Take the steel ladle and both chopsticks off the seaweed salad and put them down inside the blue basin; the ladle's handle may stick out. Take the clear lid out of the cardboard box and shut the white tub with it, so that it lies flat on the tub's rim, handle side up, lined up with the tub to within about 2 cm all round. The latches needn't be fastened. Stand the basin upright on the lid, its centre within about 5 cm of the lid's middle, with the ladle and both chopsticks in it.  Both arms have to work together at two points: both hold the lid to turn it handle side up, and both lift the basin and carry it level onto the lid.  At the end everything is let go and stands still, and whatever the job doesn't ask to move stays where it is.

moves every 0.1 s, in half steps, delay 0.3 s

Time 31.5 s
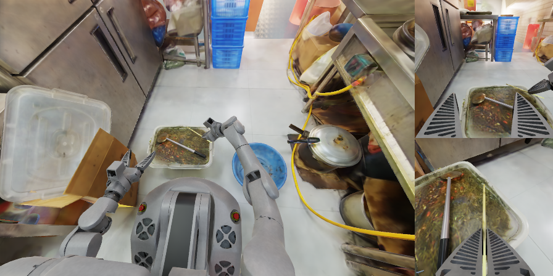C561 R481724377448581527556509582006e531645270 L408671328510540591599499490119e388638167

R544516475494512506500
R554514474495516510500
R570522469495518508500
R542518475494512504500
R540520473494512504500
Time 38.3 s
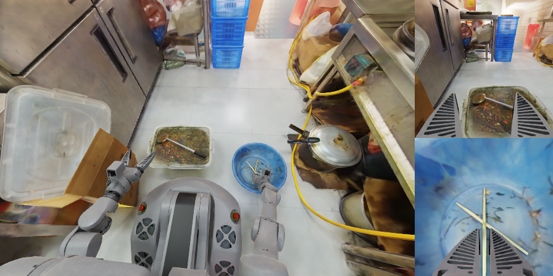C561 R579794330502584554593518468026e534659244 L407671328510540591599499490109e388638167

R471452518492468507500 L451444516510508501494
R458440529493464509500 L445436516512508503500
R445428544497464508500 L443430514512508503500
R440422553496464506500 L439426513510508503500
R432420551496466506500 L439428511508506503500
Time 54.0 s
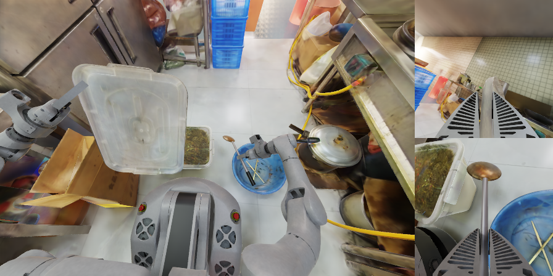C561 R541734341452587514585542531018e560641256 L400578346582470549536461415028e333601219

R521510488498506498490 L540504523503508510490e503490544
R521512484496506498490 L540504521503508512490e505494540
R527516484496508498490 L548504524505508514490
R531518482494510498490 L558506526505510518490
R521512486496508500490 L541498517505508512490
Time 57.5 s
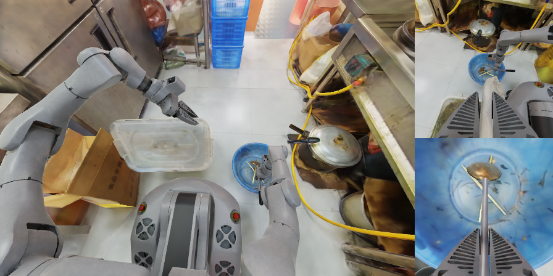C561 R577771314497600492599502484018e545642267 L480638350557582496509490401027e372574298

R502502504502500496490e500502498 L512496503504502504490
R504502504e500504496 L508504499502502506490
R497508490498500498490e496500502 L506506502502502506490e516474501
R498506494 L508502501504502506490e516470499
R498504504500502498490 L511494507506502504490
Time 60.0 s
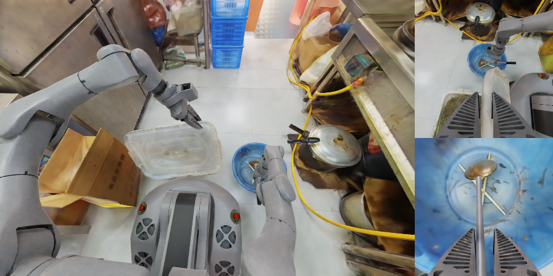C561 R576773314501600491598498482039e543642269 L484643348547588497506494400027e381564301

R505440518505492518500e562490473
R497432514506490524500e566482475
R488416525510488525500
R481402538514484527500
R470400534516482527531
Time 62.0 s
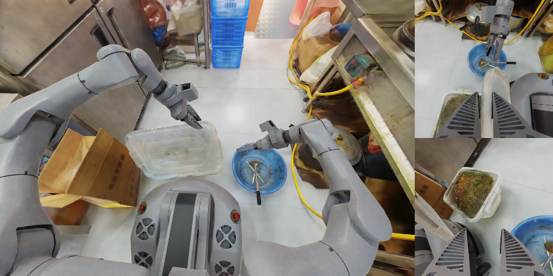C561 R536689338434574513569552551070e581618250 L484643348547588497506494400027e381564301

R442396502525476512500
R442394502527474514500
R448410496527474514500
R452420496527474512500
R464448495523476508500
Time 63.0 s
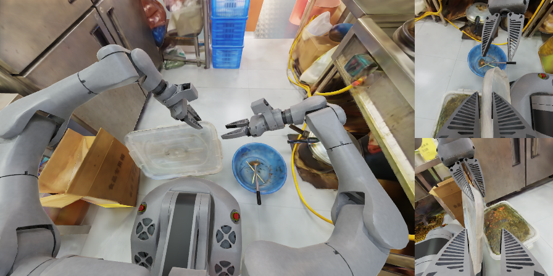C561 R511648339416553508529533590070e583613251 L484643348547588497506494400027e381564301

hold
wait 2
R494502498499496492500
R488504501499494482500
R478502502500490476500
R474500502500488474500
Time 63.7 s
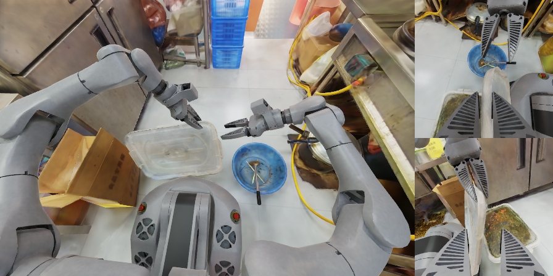C561 R511648340415553506525529592070e583612251 L484643348547588497506494400027e381564301

R468500506502490476500
R467504509505492482500
R474510504501496488500
R480514503
R484518503e504488500
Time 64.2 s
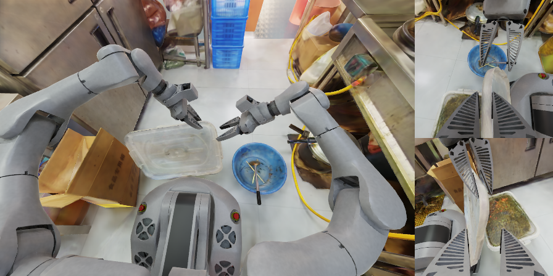C561 R505651339427569499523525594070e580607259 L484643348547588497506494400027e381564301

R486520501e506486496
R489498509504500502500
R492500503
R492506499
R492508499
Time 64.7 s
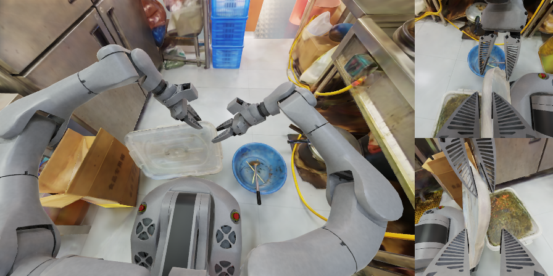C561 R500655340430571498523524594070e579605262 L484643348547588497506494400027e381564301

R490508497e504490498
R488510497e504488498
R492496507
R494498502
R496500500500500500460
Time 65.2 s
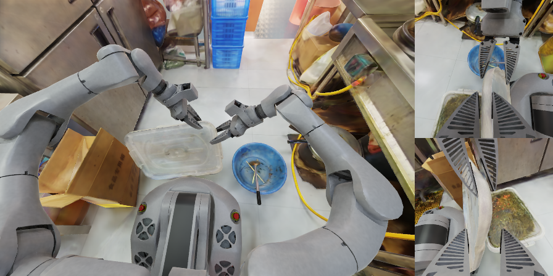C561 R498658339430571498522525594070e579605262 L484643348547588497506494400027e381564301

R496500498500500500460
R498500500500500500460
R500500502500500500470 L502500496
R500500500500500500470 L502500496
R500500500500500500470
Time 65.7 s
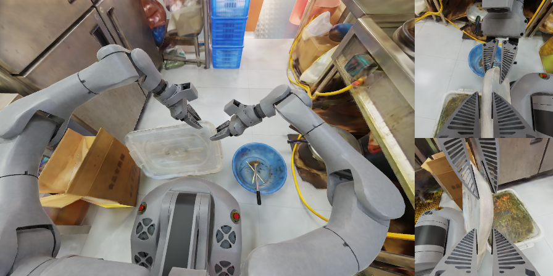C561 R497657340430571498522524594031e580604262 L483643348547588498506494400027e381564301

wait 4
R499498512508500501490 L500494506506502502490
R496494522514502501490 L497490514512502501490
R491490535522502502490 L494484521520502502490
R489486539526502504490 L492480525524502502490
R487484545530502504490 L492476529530504502490e475480484
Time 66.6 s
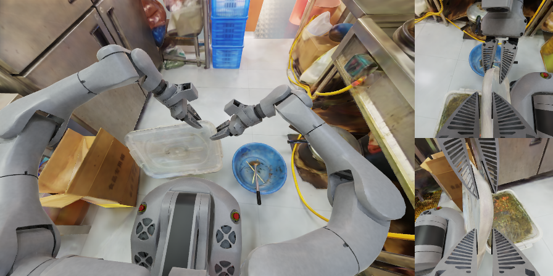C561 R497657341430571501522521595031e580605261 L483643349546589500506497400027e381564300

R486482551534502503490 L490474533534504503490e470478480
R486478551538502505490 L488470531538504503490
R485480547538502503490 L490474529538504501490
R489482545536504501490 L492480525536504501490
R489484543536504501490 L492482525536504501490e471500482
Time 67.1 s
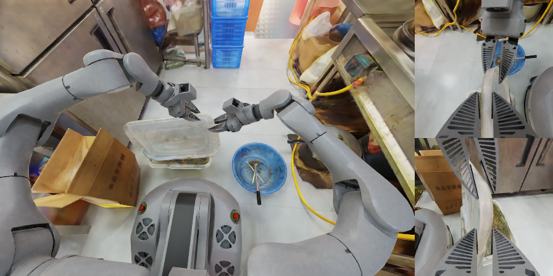C561 R494654353428566521525496597030e582606256 L481637357544587523504523403027e375561297

R491482541538502501490 L492482521536504501490e468500480
R491478537538502501490 L491478519538506499490
R493478535538502499490 L493482517538506499490
R494482531538502497490e500524474 L495488512536504499490
R496482526538502497490e500526476 L495488510536504497490
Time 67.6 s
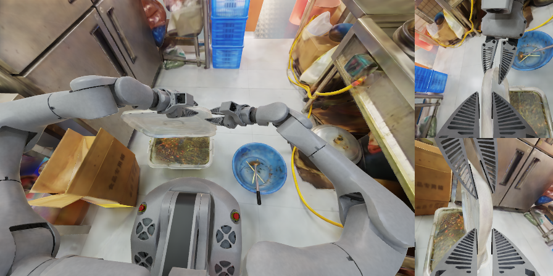C561 R491648365428554544528464589030e585608248 L479631364544575549500555416027e367563293

R493494517534502499490 L494494504536504497490e477518488
R497484516534502497490 L496490502536504497490e481518489
R497474516536502497490 L496480502538502497490
R499476512538502495490 L498484500538502495490
R499478508536502495490 L498488496536502493490
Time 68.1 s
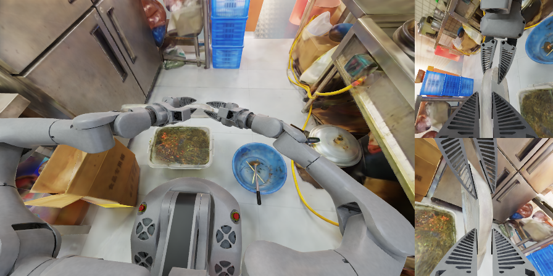C561 R491642374430536562529436571030e585612242 L477627367547554570498580439027e361569290

R498474504536500493490e495524486 L498484494536502493490
R498470502536500493490e493528486 L497482492538502493490e500534504
R496480496534500495490 L497486488536502493490
R498472496534500495490 L497478490536502493490
R498468496532500494490 L499476490536500493490
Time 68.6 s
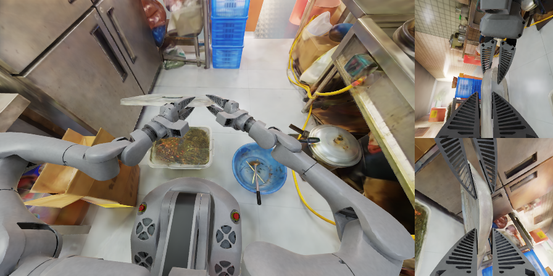C561 R491632378433516573526414543030e585615239 L477622366550525583502595470027e359578290

R500474496528500494490 L499480490530500494490
R498482496522500496490 L499484492524500494490
R500486496518500497490e492522495 L500486494520500497490
R500490496514500497490e492522495 L500486494516502497490
R498502494510500499490 L500494494514502499490
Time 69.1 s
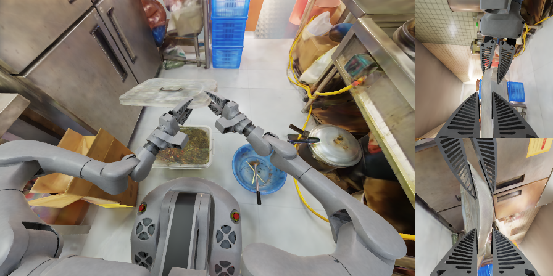C561 R490625377434498575523404517030e584619237 L476619363551499586506600498027e362587293

R498496496510502499490 L500490496514500497490
R500496498506500498490 L500488498510500497490
R498496496506500498490 L500488496510500497490
R498490496510500497490 L498484494514500497490
R498492496510500497490e492520497 L498486494514502499490e495526492
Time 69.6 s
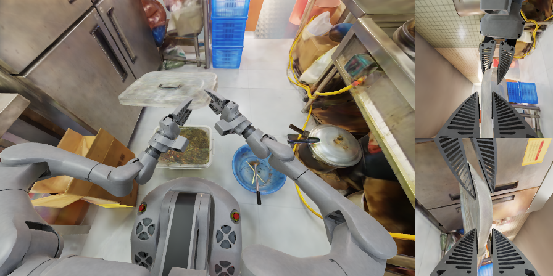C561 R490622377434490574521403506030e583623236 L476618362552489585508599509027e363592293

Re492518495 L500490498508502499540e493518492
R500516498 L500502498500500500540
R500508498 L500496500502500498540
R498504498500500500473 L498490500504500498517
R498504498500500500474 L498486500504500500507
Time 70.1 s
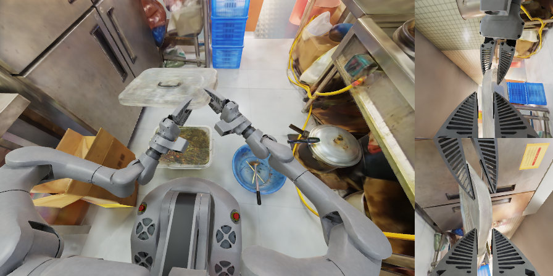C561 R490619376434487574520402501029e582625236 L476617361552483584508599515045e363595293

R498502500500500500475 L500486500
R500502500500500498475 L500488500
L500492500
R500504498 L500492500
R500504500 L500494500
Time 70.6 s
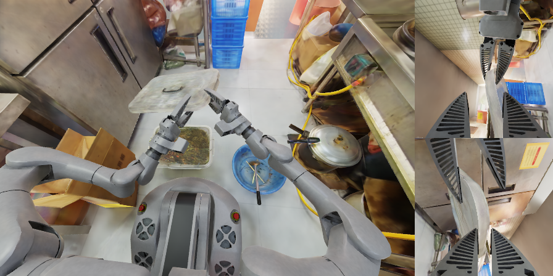C561 R490620376434486574521402501026e581625236 L476617361552483584508599514075e363596293

R500506500 L500494500
R498506500 L500496500
R498506500 L500496500
R500506500 L500496500
R500506500
R498506500
R498506500
R500506500
R500506500
R500506500
R500508500
R498508500
R498506500 L491504485
R500508500 L482508469
R504508504 L471516458
R506508506 L462526453e470530468
R508506505 L463532457492498501500e463524461
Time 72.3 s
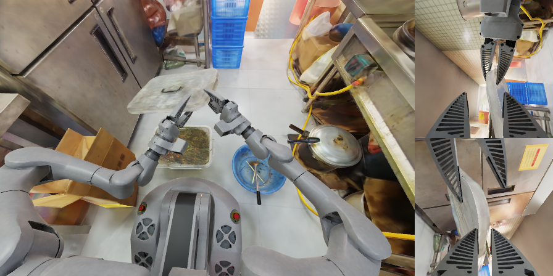C561 R489619375433486573521402500026e581625236 L475616359552482583509598516076e362596292

R508504505e494514496 L465540461484500499500
R500516504502500498490e488524499 L486540479470504502500
R488532495502494500490 L504536498460508503500
R483540493504490496490 L510532505458508507500
R482544495506490494490 L509530509461506509500
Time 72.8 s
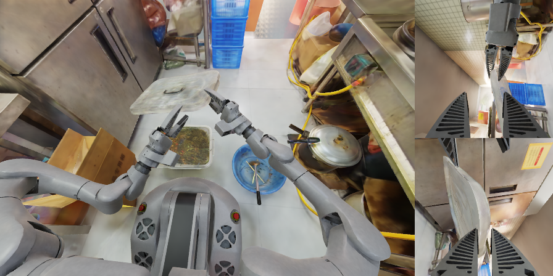C561 R490621376434488574518402500027e581627236 L468617348553484583511599512076e354597284

R479548492508490493490 L499530510465504511500
R479548488508488493490 L491534511467502515500
R483536491506490496490 L489530511473500512500
R483534487506492496490 L483530511475498512500
R480542479506490494490 L475540514471496514500
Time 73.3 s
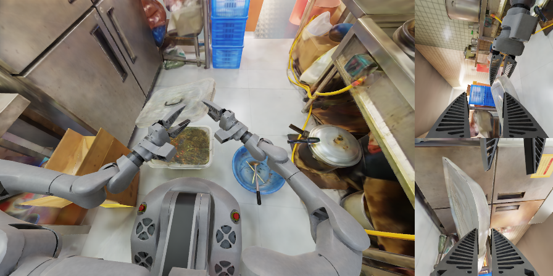C561 R486637374427491568511401499027e577632238 L470622350558513580504598481076e347583277

R480540477506490496490 L475534516473496512500
R482534473506492496490e484520499 L469534514473494512500
R481538465506492496490 L461538515471492512500
R483540465504492496490 L463534513473494510500
R483540463502492496490 L459534511471492508474
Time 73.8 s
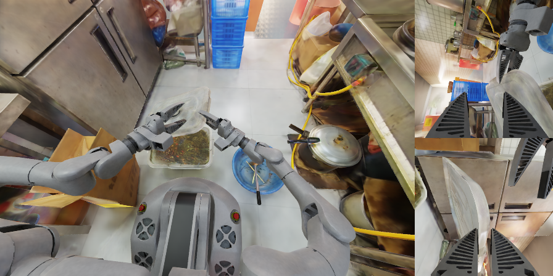C561 R482650369422494562504400495026e573636240 L466625354554534577495592462076e345572273

R483538457504492496490 L452538508469490508474
R485532463502494498490 L462532505475492508491
R487528467502494498490 L456534501470490506500
R487530463504494496490 L444540498460488505500
R489526467504496498490 L436536497460484503500
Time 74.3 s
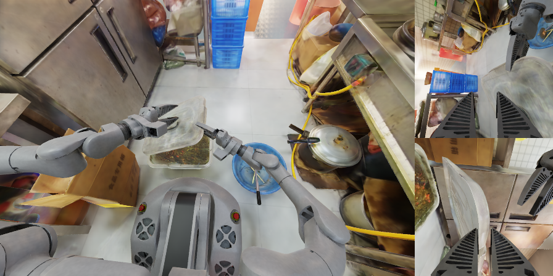C561 R477663359417497556498400492026e572639238 L456630359545554571492582443048e344565269

R492516475502496498490 L437532495460484501500
R495504488 L437532489460484501500
R498494498 L441528486460484499500
R498492500 L441528482460482497500
R498492500 L440526480462482497500
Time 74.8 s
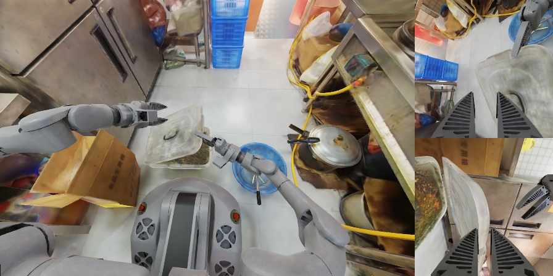C561 R475670352415500552495401491026e572640235 L441636361535574558497562422048e344560267

R498492500 L466522480476490498500
R498492500 L472522478478490496500
R498496500 L466526472471488494500
L466522476474488496500
L476520476476490496500
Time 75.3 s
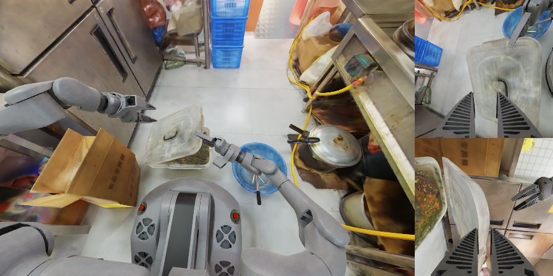C561 R475670351414499552495401491026e572640235 L428639360530585543509542410048e345557267

L482518475480492496500
L486518475482494495500
L490516475484496497500
L494514478488498497500
L497514480488498497500
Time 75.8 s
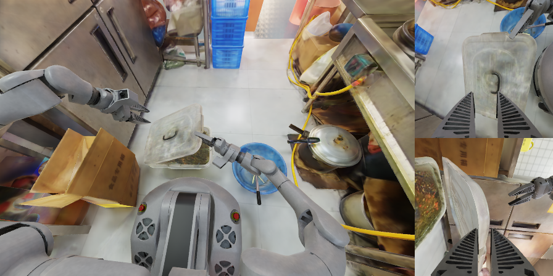C561 R474670351414499552495401490026e571640235 L420640359528590533519528406048e345556267

L494516478488496497500
L497514480488496497500
L494514478486496497500
L500514478488498497500
L504512480492500497500
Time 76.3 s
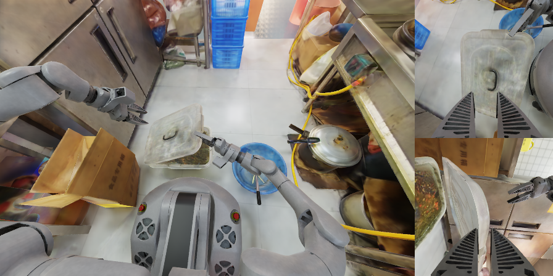C561 R474670351414499552495401490026e571640235 L417641358528592529522523405048e345556267

L504514480492500497500
L506514479492500497500
L506512479492502497500
L508514477492502497500
L505510488
L503506492
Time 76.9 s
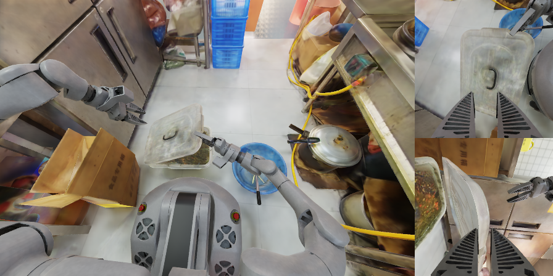C561 R474670351414499552495401490026e571640235 L416641358528592527524520405048e346556268

L502504494
L502502496
L502502496
hold
hold
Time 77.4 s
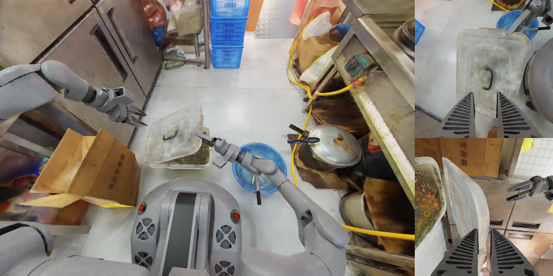C561 R474670351414499552495401490026e571640235 L416643356529592524524517404048e346556268

hold
R496512500502502502490
R492524501
R492534501
R494538500
R496536502
R498530504
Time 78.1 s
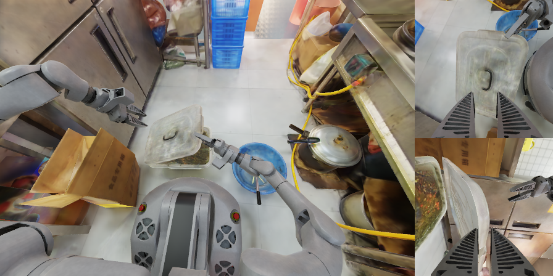C561 R474673351415498552496401490026e570642235 L416643356530593524523517404048e346556268

R504528502502502498490
R510526501500502496490
R516538501499500492506
R520550501499500488500
R524558502501500486500
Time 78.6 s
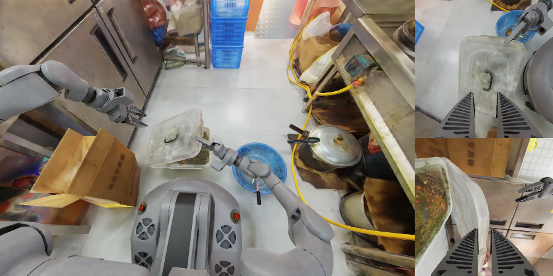C561 R473681351415498553496401490026e566645236 L416643356530593524523517404048e346556268

R524564500501500486500
R524568502501500486507
R526570504501502484500
R527570506501502484508
R524572504501500484500
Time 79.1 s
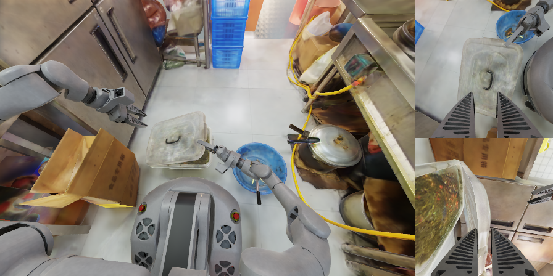C561 R478694351415506552487401490028e564646238 L416643356530593524523517404048e346556268

R514542505501500490500
R510538505501500492500
R514552503501500488500
R512542503501502490500
R508532503501500492500
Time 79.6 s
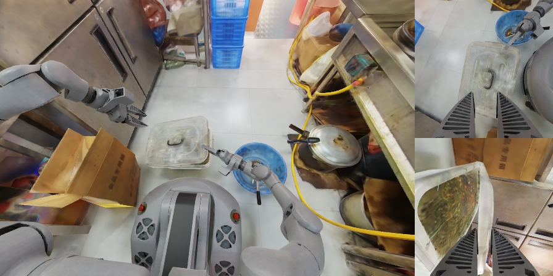C561 R483710351416516552476403491029e561648240 L416643356530593524523517404048e346556268

R510538501499500492500
R508532503500500494500
R506524502
R504520504502500494500
R504518504502500494500
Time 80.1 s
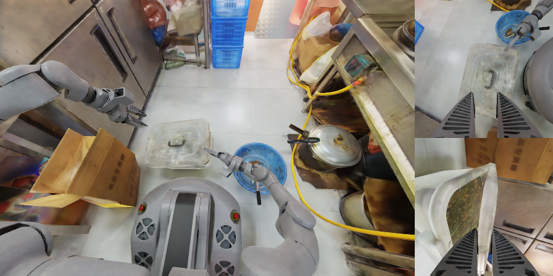C561 R486720351418522552469405491029e558649242 L416643356530593524523517404048e346556268

R504516502
R504516500
R504518498502500494500
R506518498502500494500
R506520496
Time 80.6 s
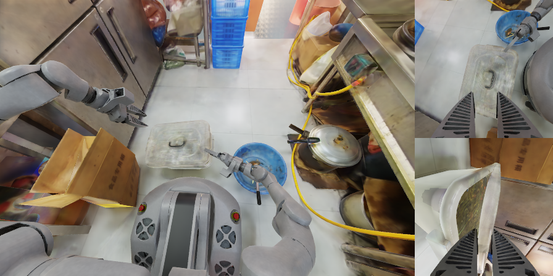C561 R486723351418523553468406491029e556650243 L416643356530593524523517404048e346556268

R504516496
R502512498
R502508498
R502508498
R504508498
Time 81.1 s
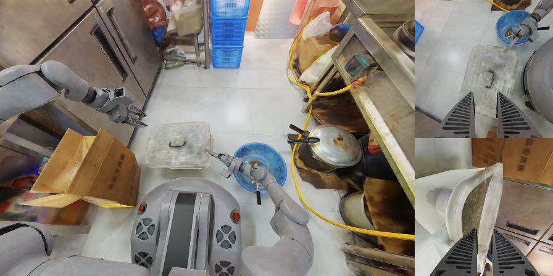C561 R487725351419524553466406491030e555651244 L416643356530593524523517404048e346556268

R504508498
R502508498
R502506498
R502504500
R502504500
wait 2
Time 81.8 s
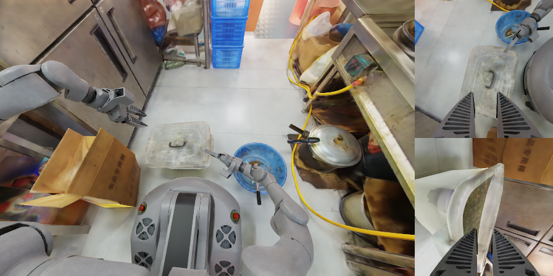C561 R487726351419524553466407490030e555651244 L416643356530593524523517404048e346556268

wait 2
R510500499
R518500499
R524498498
R526496498
R516496501500500500514
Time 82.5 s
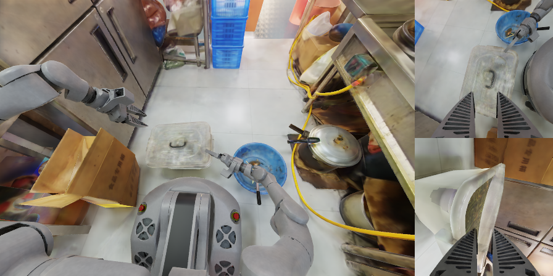C561 R488726351419525553465407490031e555651244 L416643356530593524523517404048e346556268

R506496502500500500509
R498494500
R496492500
R496492500
R496490500
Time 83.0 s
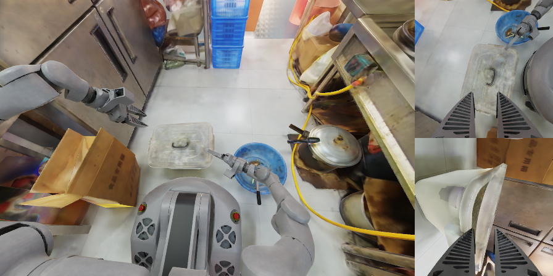C561 R493727351419526553464407491041e556650244 L416643356530593524523517404048e346556268

R520492501500500500500
R538494499500500496500
R538498501
R532498500500500496500
R530498502
R526498502500500496500
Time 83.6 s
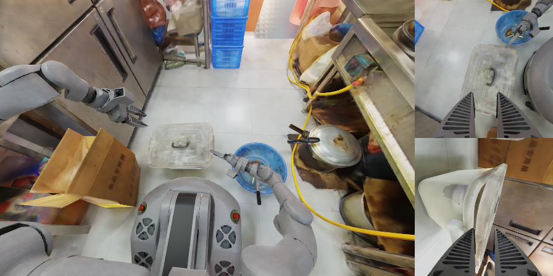C561 R497727350420527553462408491040e558649244 L416643356530593524523517404048e346556268

R520500501
R518500499
R514500499502500498500
R514502499
R512500501500500498500
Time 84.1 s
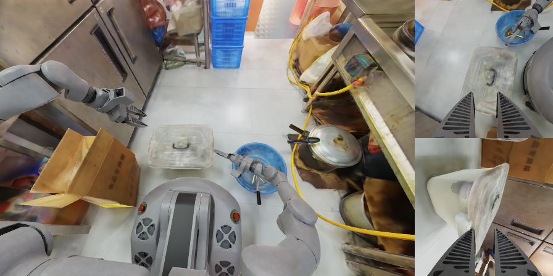C561 R503726351420530553460409491040e560647245 L416643356530593524523517404048e346556268

R512502501
R512500501500500498500
R506500500
hold
hold
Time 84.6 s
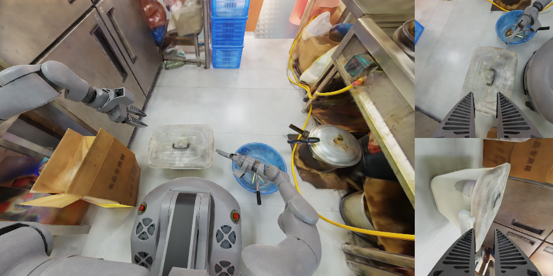C561 R506726351421531553459409491040e560647245 L416643355530593524523517404048e346556268

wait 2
R518496499500502496511
R538490497498504494511
R560494492495508492506
R571500487495510490500
R551502488498508494500
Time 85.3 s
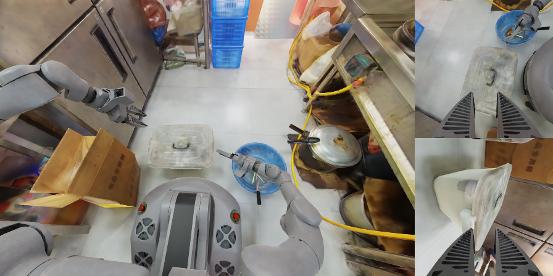C561 R508726350422533553457410491047e563645243 L416643355530593524523517404048e346556268

R551508488495508492500
R561514487495510490500
R573516483495510488500
R545510489495508492500
R543510491495508492500
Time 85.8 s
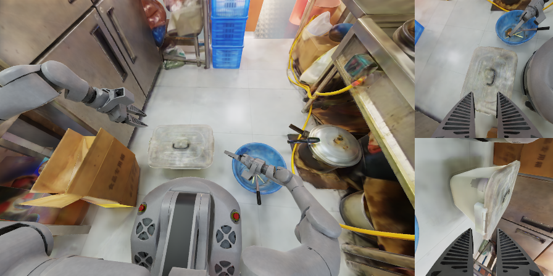C561 R522727347428541556449414498050e570640237 L416643355530593524523517404048e346556268

R557516484495508488500
R569520481495510486500
R545512489497508492500
R545514487495508492500
R557518484495510488500
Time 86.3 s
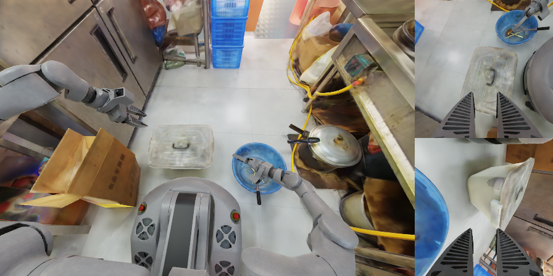C561 R536732343437551558441420505050e576636231 L416643355530593524523517404048e346556268

R569520479493510486500
R545512485495506492500
R543512487495508490500
R555518480495510488500
R566520475495510486500e508490473
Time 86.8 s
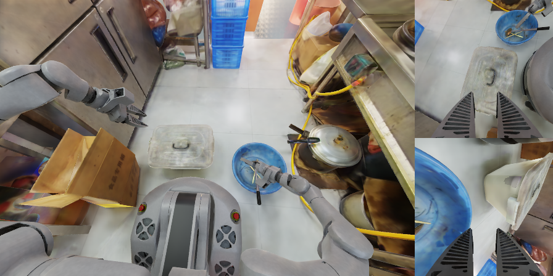C561 R550737338446560559433427513050e579632226 L416643355530593524523517404048e346556268

R545514485495506490500e503498482
R538526467491506491500
R552526468491508487500
R566520471493510484500
R543510485497506490500
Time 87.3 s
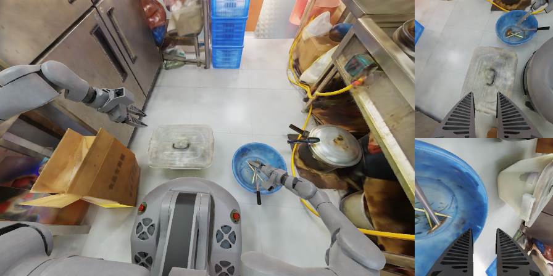C561 R562741333456567560427434521050e581629222 L416643355530593524523517404048e346556268

R543510483495506490500
R555516478493510486500
R564518473493512484500e504492480
R541510483497508492500e499502484
R537526461491506491500
